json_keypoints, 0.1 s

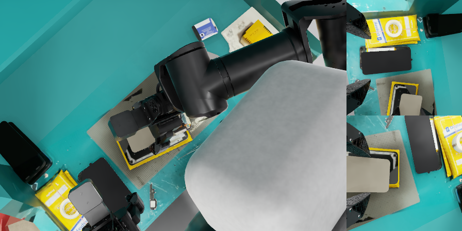R 289 68 40, 4 34 -94, 99 -13 0, 69. L 179 219 121, 35 0 -94, 0 -100 0, 77. Camera 136 86 1154, 13 -9 -99, -56 -83 0
{"right": {"points": [284.0, 26.2, 152.0, 245.1, 73.5, 39.7, 333.3, 61.6, 39.4]}, "left": {"points": [137.7, 219.1, 233.6, 179.3, 171.0, 120.9, 179.2, 267.8, 121.2]}}

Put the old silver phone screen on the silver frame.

{"right": {"points": [269.9, 50.7, 141.5, 236.3, 95.6, 29.3, 308.7, 89.9, 28.9]}, "left": {"points": [137.7, 218.9, 233.7, 179.3, 170.9, 121.0, 179.3, 267.5, 121.3]}}
